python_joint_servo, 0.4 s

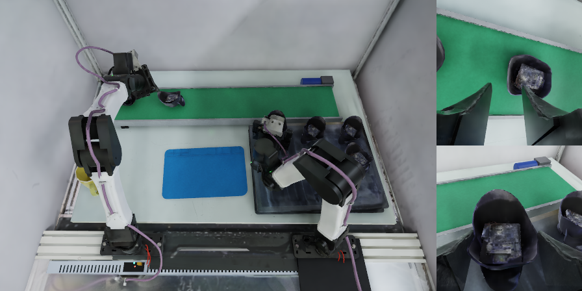R joints 41 107 35 69 63 -1, 383 -170 122, 93 -37 -2, -37 -93 7, 76. L joints 2 120 99 -25 10 -20, 543 287 134, 70 -15 -70, 17 -91 37, 36. Camera -173 9 950, 50 2 -86, 1 -100 -2
right.servo_j([0.721, 1.867, 0.606, 1.210, 1.104, -0.026])
right.gripper.move(0.076)
left.servo_j([0.041, 2.086, 1.719, -0.438, 0.175, -0.355])
left.gripper.move(0.036)

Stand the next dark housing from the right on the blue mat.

right.servo_j([0.721, 1.984, 0.616, 1.309, 1.185, -0.035])
right.gripper.move(0.062)
left.servo_j([0.041, 2.093, 1.725, -0.445, 0.176, -0.354])
